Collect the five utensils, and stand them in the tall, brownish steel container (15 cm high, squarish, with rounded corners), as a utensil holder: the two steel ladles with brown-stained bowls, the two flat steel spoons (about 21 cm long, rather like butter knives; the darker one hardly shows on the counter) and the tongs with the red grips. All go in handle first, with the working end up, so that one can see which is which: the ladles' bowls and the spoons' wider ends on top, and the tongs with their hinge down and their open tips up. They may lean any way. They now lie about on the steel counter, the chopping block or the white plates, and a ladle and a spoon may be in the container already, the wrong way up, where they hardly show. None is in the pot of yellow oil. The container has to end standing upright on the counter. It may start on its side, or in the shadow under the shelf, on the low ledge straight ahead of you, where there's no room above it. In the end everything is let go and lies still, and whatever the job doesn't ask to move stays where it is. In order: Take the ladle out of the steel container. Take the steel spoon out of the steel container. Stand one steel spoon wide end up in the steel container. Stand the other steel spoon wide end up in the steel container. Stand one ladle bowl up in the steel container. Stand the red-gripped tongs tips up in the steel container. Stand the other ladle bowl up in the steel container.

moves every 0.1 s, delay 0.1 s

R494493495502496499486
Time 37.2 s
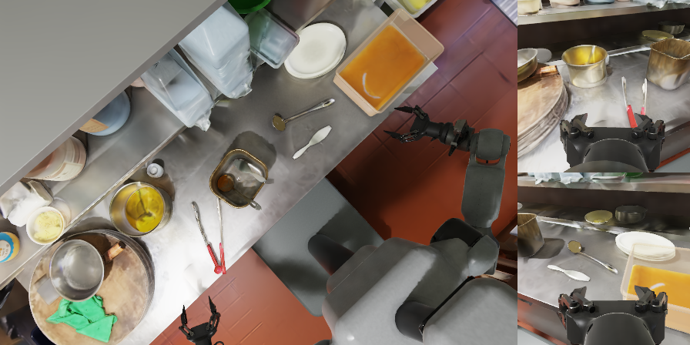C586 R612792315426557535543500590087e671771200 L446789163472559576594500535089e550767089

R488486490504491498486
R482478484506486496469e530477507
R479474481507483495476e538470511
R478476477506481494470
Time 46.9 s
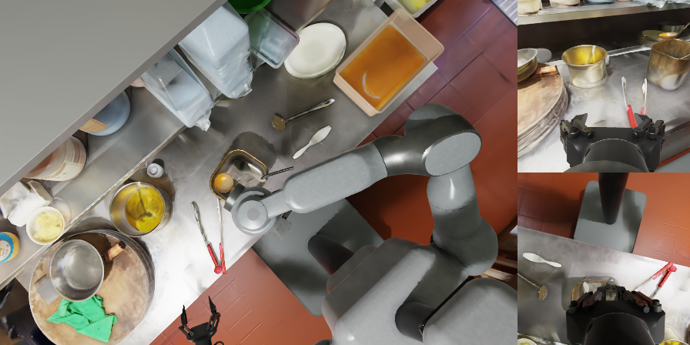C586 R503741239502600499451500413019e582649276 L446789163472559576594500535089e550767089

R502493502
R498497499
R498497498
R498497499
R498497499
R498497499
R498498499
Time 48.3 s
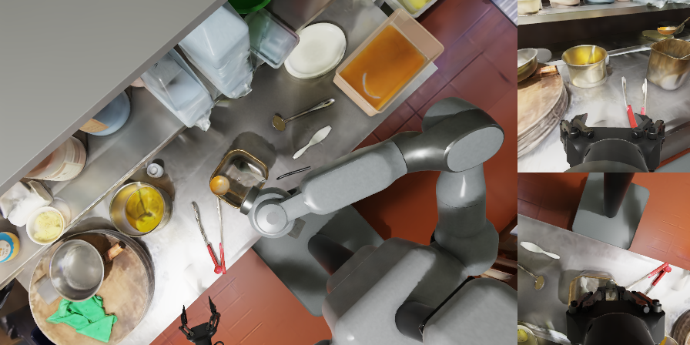C586 R504741238493600499461496408019e590649280 L446789163472559576594500535089e550767089

R521508495498485511490
R521513495498485510490
R520516496498486511490
R519522497497485511490
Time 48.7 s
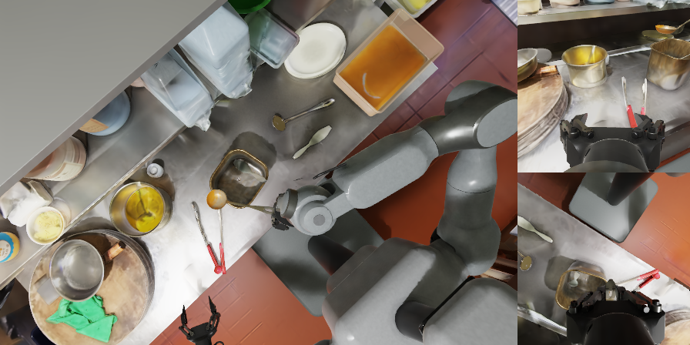C586 R510744237476597495483491402019e604658291 L446789163472559576594500535089e550767089

R518527498497485510490
R516533501497486510490
R514537501497486510490
R512526500496493505490
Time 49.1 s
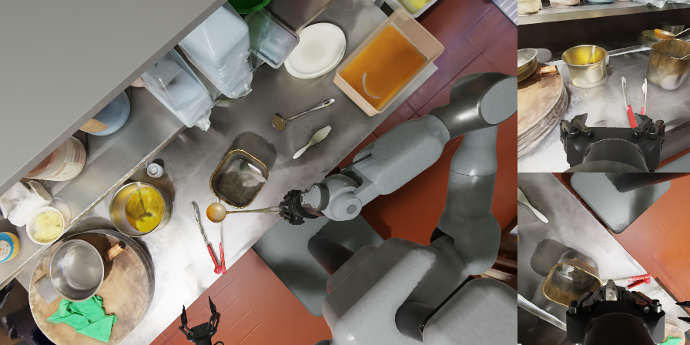C586 R514755237461591486508489401019e617673300 L446789163472559576594500535089e550767089

R512528502497494503490
R507532505499490507490e525516503
R511533504499491505490
R510533504498493504490
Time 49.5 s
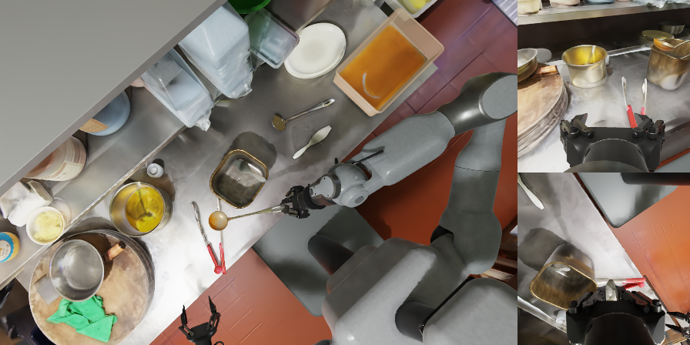C586 R516767239455587480522489403019e627682303 L446789163472559576594500535089e550767089

R508537504497491506490e521521502
R509539503497491506490e519512500
R510539507499492505490
R507539507498492505490
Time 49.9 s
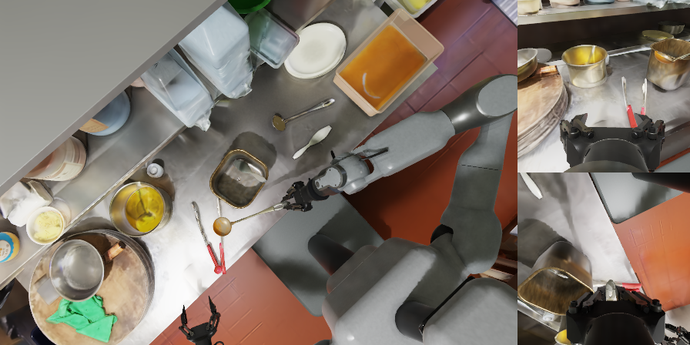C586 R517780241449581471538491408019e633689303 L446789163472559576594500535089e550767089

R507541507498492505490e505509500
R506528505498496502490e500499500
R507527506499495501490
R502530505500492505490
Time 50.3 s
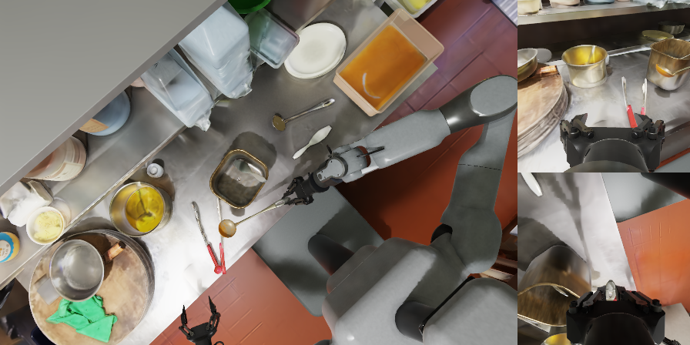C586 R518789243447577466546492411018e635692304 L446789163472559576594500535089e550767089

R505541507499492505490
R506528503498496502490
R506529504499496502490
R502532503499493505490
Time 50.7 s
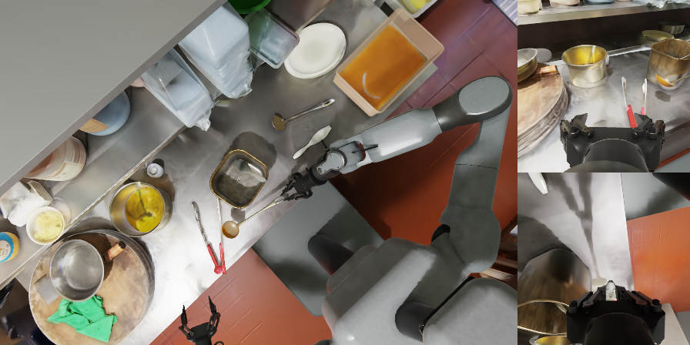C586 R518800246444573461554496416018e633697304 L446789163472559576594500535089e550767089

R506542506499492504490
R505528503499495502490
R505528503499495502490
R502529503499493504490
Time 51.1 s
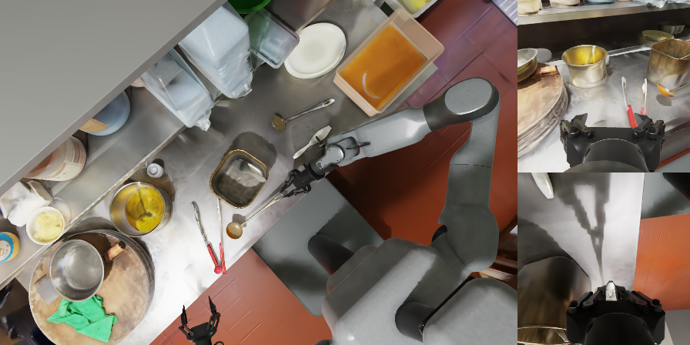C586 R518811248443569455562500422018e630702305 L446789163472559576594500535089e550767089

R505534505499494502490
R504528502499495502490
R503518500499497501490
R504515498
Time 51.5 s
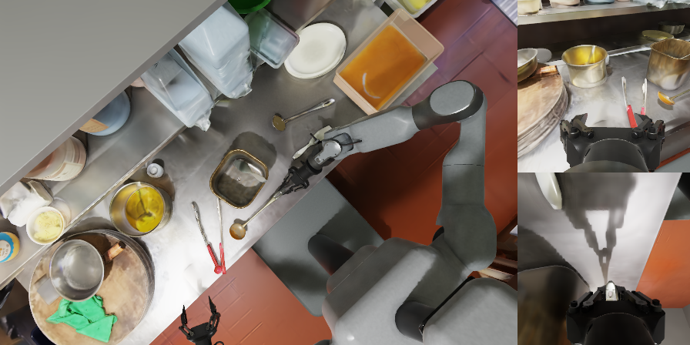C586 R519821250444566451567502426018e626707305 L446789163472559576594500535089e550767089

R503514497
R503514497e490504500
R502509497e492501500
R502508497
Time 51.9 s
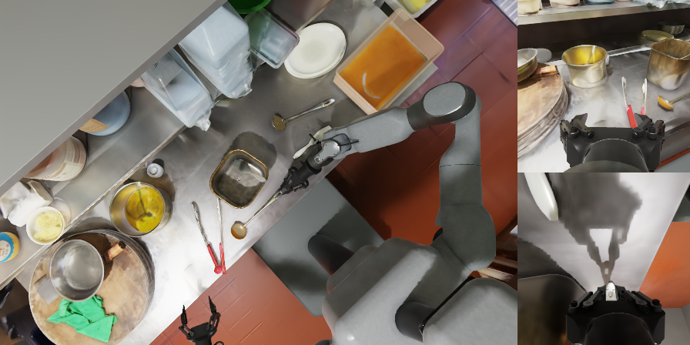C586 R520825250444566450567501426018e624709305 L446789163472559576594500535089e550767089

R500506498
R502508497
R502509497
R503509498
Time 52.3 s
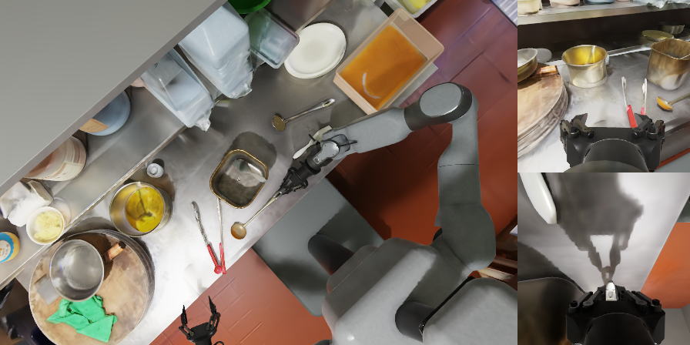C586 R519827250444566450567501426018e622710305 L446789163472559576594500535089e550767089

R503509498
R503507498
R503505498
R503503498
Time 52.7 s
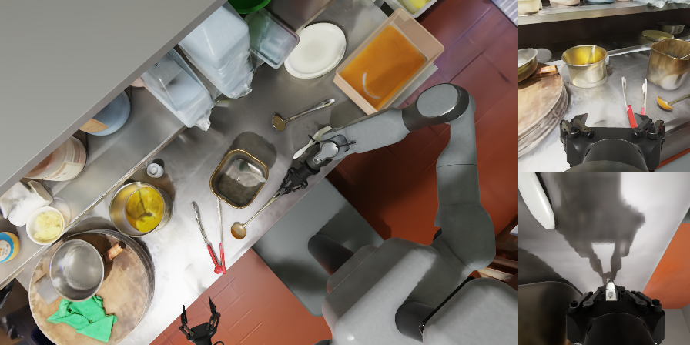C586 R519828250444566450567501426018e621711305 L446789163472559576594500535089e550767089

R503503498
R502502498
R501501498
hold
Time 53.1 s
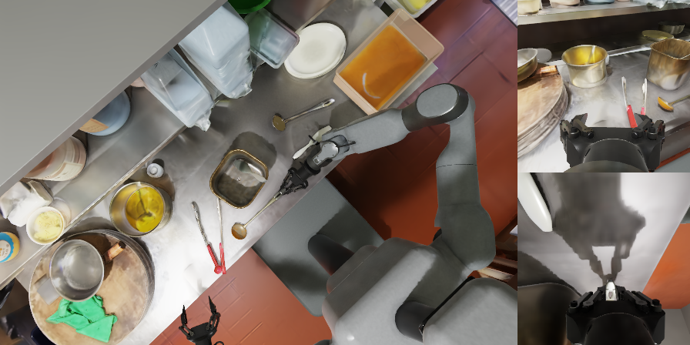C586 R519829250444566450567501426018e621711305 L446789163472559576594500535089e550767089

hold
R500500499500500500522
R500500499500500500522
R500500499500500500518
R500500500500500500505
hold
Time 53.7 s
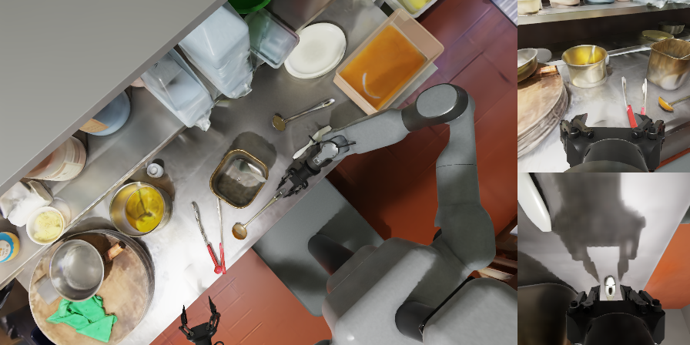C586 R519829250444566450567501426038e622710305 L446789163472559576594500535089e550767089

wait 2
R507488506
R513477512
R516460520501503499500
R518450523502505498500
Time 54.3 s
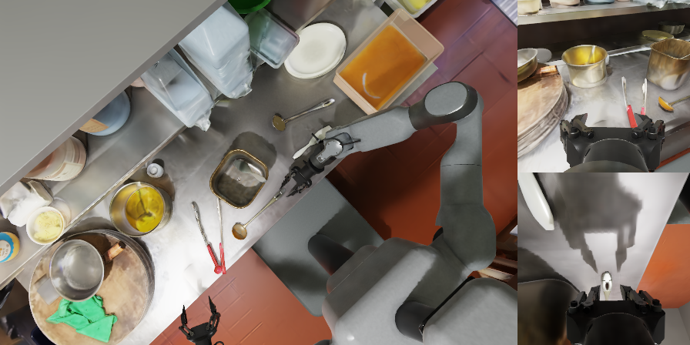C586 R525822252446568450567500426038e629705305 L446789163472559576594500535089e550767089

R509443514503510496500
R500443507504515492500
R493443495503515492500
R488445493504515493500
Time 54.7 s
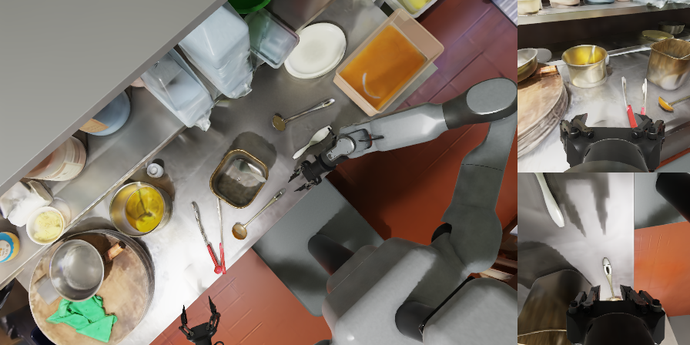C586 R528803256447577464551495414038e641694302 L446789163472559576594500535089e550767089

R488451492505514492496
R488453491505514492500e484468499
R485460493505513492500e470461499
R485467496506513490500
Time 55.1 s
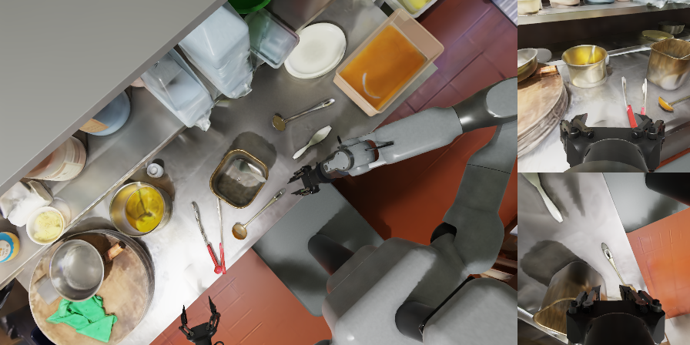C586 R524786253452586480529494404035e637684301 L446789163472559576594500535089e550767089

R482476499506513490500
R480481499505512491500
R479488503505513490500e440447480
R476491506506514490500e435443472
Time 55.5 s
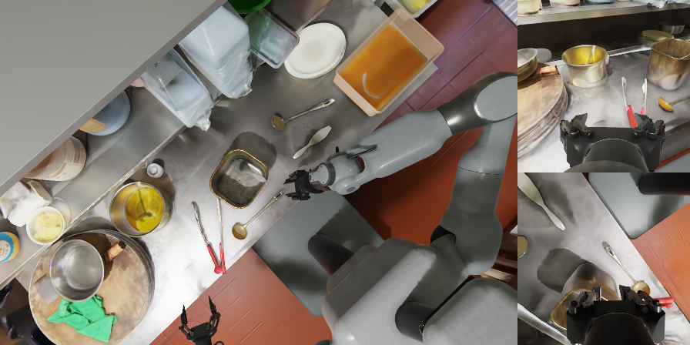C586 R518780253464593493506494400035e618670298 L446789163472559576594500535089e550767089

R476497513508514489500
R475502511506514489500
R474506511506514489500
R473509511506515489500e441489470
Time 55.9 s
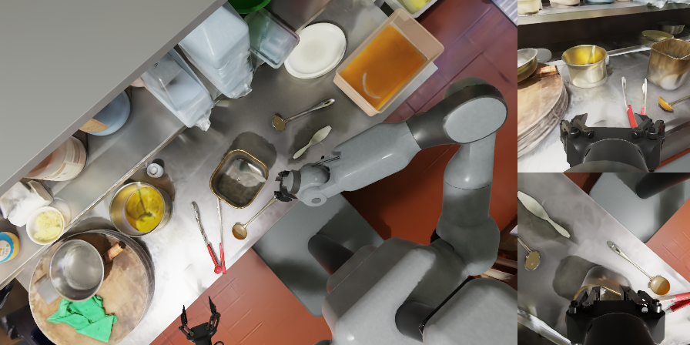C586 R510780257481598507484503401035e595657288 L446789163472559576594500535089e550767089

R474512511505514490500
R477513510504511492500
R481511508503509493500
R485509506503507495500e477523500
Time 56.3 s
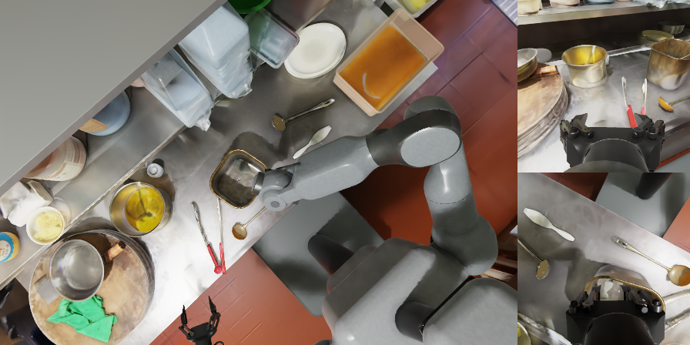C586 R502785261496599514467511406035e577658280 L446789163472559576594500535089e550767089

R487507506503506496500e485528508
R489508499499505497500
R490505500500504498500
R492503501500503499500e494519507
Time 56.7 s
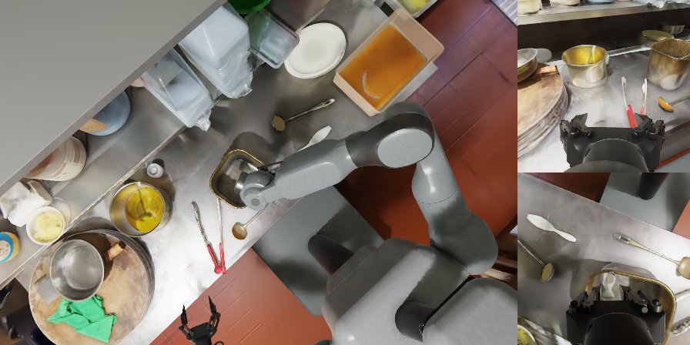C586 R499788263502599517462516409035e571665281 L446789163472559576594500535089e550767089

R494503502501503499500e497524511
R494504500499504499500
R494503499499503499500
R493502502500503499500
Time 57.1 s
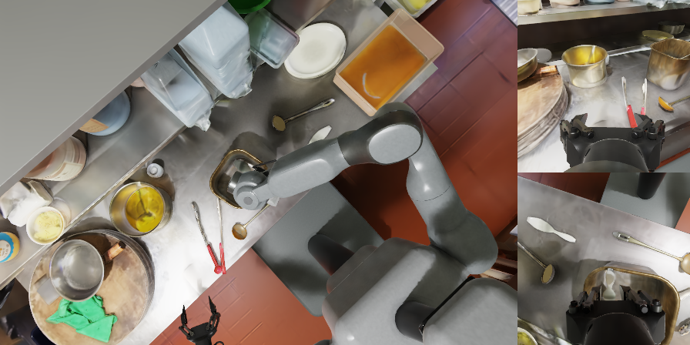C586 R497789264505598517458518411035e569671282 L446789163472559576594500535089e550767089

R495501500e497516505
R498500501e500514506
R498501497
hold
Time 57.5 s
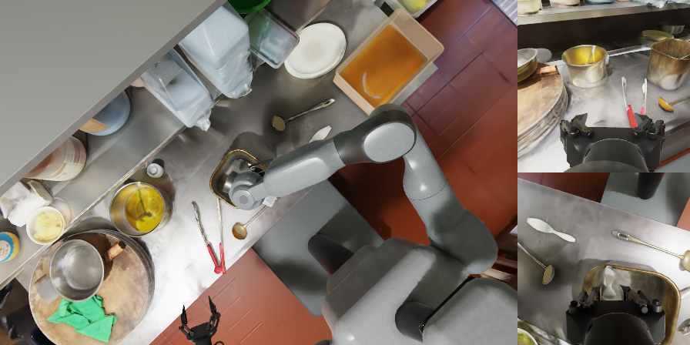C586 R496790264506598518458519411035e568674283 L446789163472559576594500535089e550767089

R498499500
R498498500
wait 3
R500511503500501500500
R500521505499502500500
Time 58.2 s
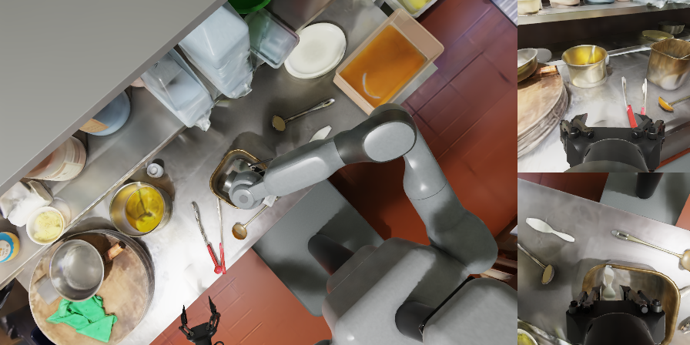C586 R495790265505598518457518412035e568676283 L446789163472559576594500535089e550767089

R504524504499502500500
R504520504e502522509
R504516503499501499500e503521509
R503515499
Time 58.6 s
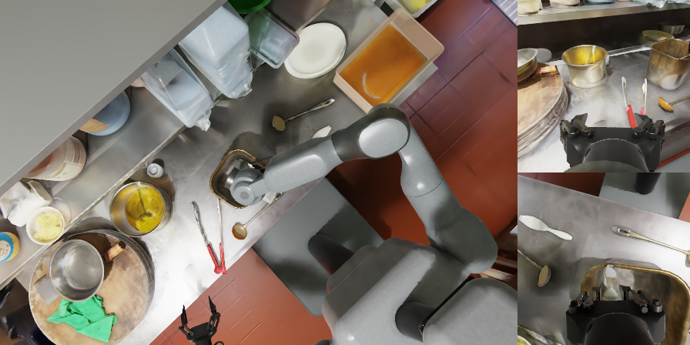C586 R496798266505599516455517413035e568681285 L446789163472559576594500535089e550767089

R502511501
R501506500
R501506501
R502507502e502509504
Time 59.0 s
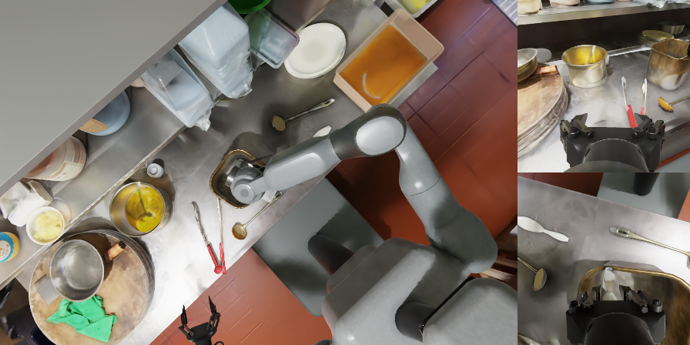C586 R496801267505599516454516413035e568685287 L446789163472559576594500535089e550767089

R503508501e502511504
R502507500
R501506500
R501505501
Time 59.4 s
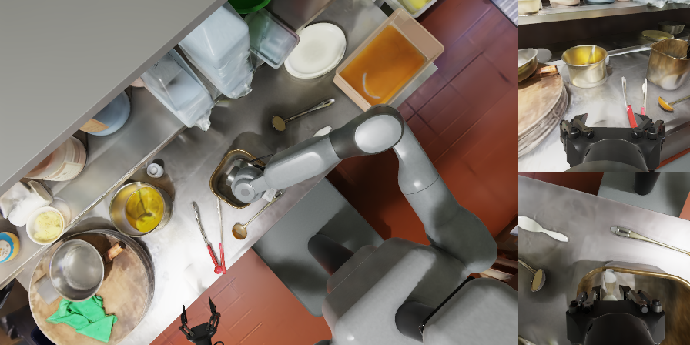C586 R496803267506599516454517413035e568688287 L446789163472559576594500535089e550767089

R501503500500500500464
R501502500500500500464
R501501500500500500476
R502501500500500500486
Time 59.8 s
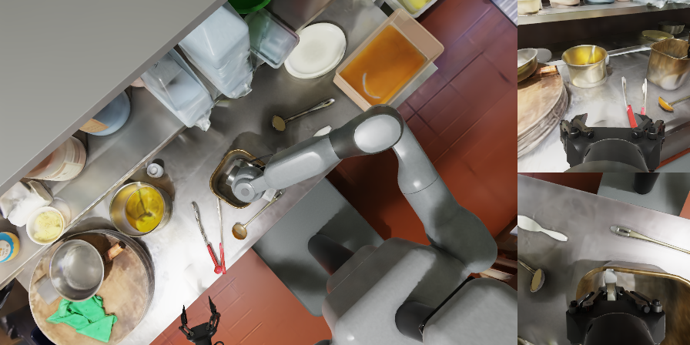C586 R496804267505599516454516413014e568688287 L446789163472559576594500535089e550767089

R502501500500500500486
R501501500500500500486
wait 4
R501491500
R501481499
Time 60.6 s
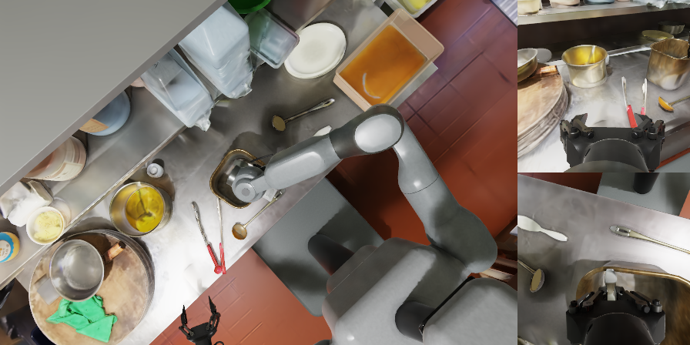C586 R497804267505599515454516413014e569687288 L446789163472559576594500535089e550767089

R499466499
R496457499
R495454499
R496454499
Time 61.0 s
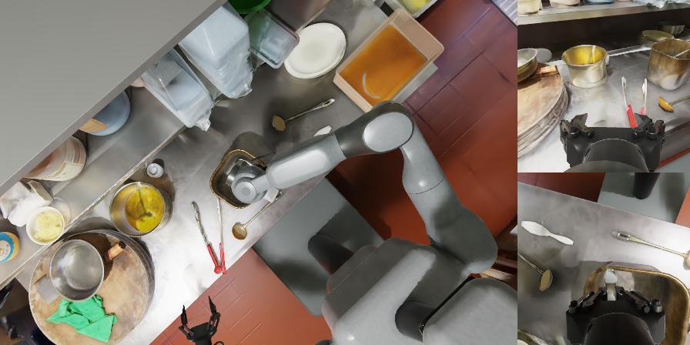C586 R498790266506599515454516413014e571679287 L446789163472559576594500535089e550767089

R497454499
R496454500e507464489
R496454500e507462486
R496453501
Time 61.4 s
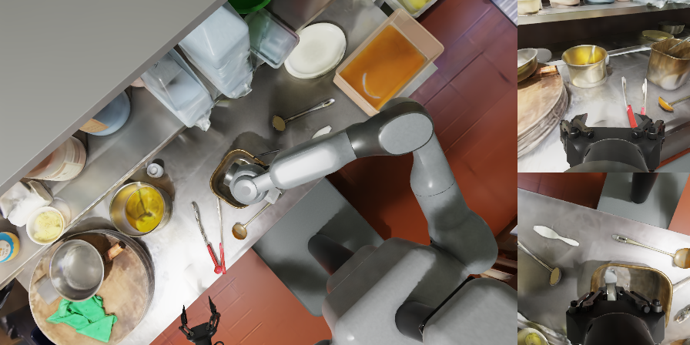C586 R498773265506599514454515413014e575668285 L446789163472559576594500535089e550767089

R499453501502500502490
R501453501503501504490
R512469504506503510490e534468498
R522486507508505516490e548471505
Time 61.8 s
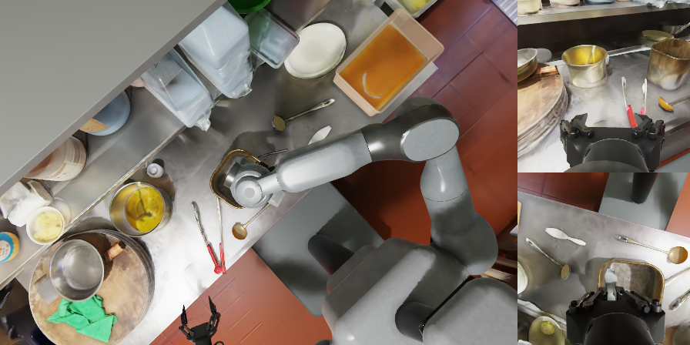C586 R499758265499598519450516415014e582658283 L446789163472559576594500535089e550767089

R532500510509505516490
R532506512509505516490
R524518512507504513490
R517527513505503510490
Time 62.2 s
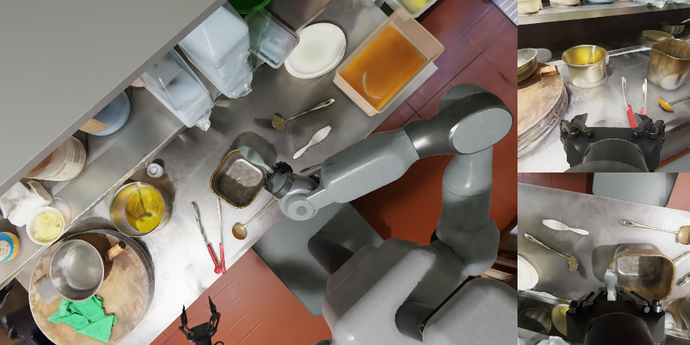C586 R509761271479592532440514421014e597653287 L446789163472559576594500535089e550767089

R514531514504503509490
R512533513504503508490
R509534512504502507490
R508536512503502506490
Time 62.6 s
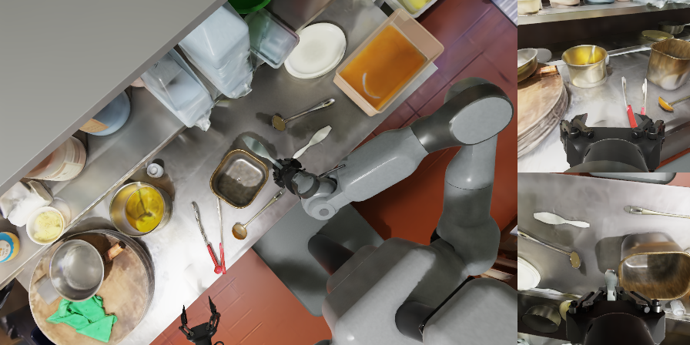C586 R512773277468586540435511425014e601658291 L446789163472559576594500535089e550767089

R507525507501502503490
R506525507501502503490
R501528512503502506490
R506537512503502504490
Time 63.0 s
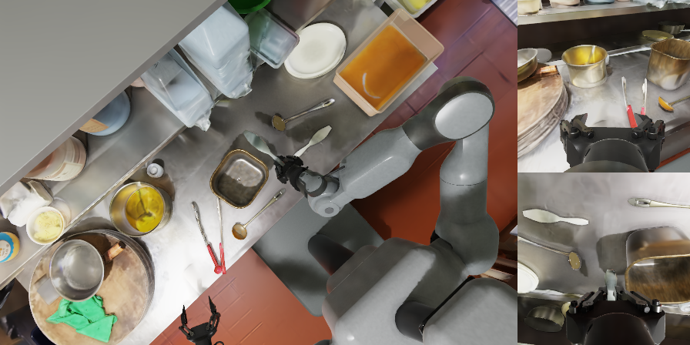C586 R513786282462581545431507428014e598665294 L446789163472559576594500535089e550767089

R505525506
R503525507502501502490
R498527513503501506490
R503537513503502505490
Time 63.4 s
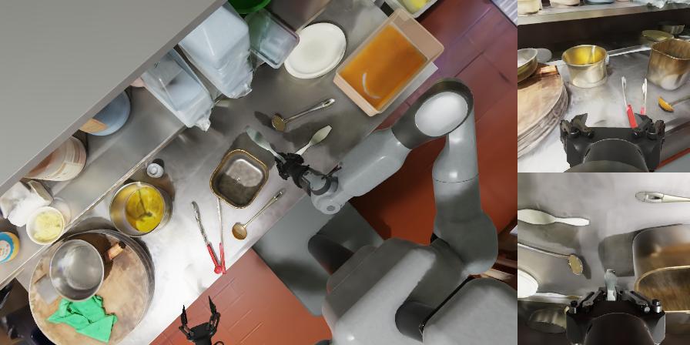C586 R514795286458577547430506429014e595673296 L446789163472559576594500535089e550767089

R503525509502502502490e497528508
R501526507501501502490e500532510
R498529512502502505490
R502537515502502505490
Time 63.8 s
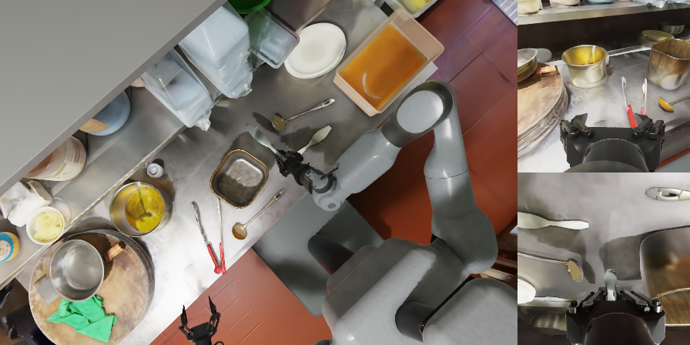C586 R514805290455573551428504431014e593684299 L446789163472559576594500535089e550767089

R502526509e506533508
R501525509502502502490e510538508
R499526512502503505490
R502529511501503503490
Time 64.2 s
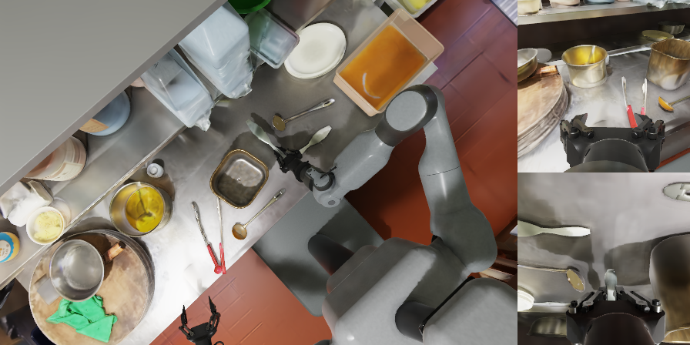C586 R513816294451569554427502432014e594698301 L446789163472559576594500535089e550767089

R501524510502502502490e511533503
R498514507e517530504
R502514504
R500511503
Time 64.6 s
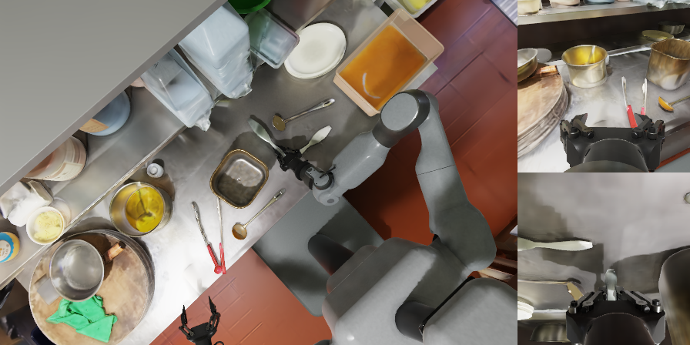C586 R514824296451567556426502433014e597709302 L446789163472559576594500535089e550767089

R498509502e513520501
R497505501e518521502
R501506503
R499505503
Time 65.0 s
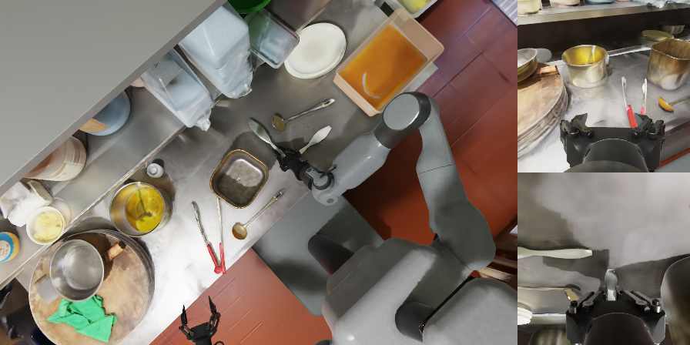C586 R515827296451567555426502433014e601716303 L446789163472559576594500535089e550767089

R498504502e513515500
R496503501e516518500
R501506503
R500505504
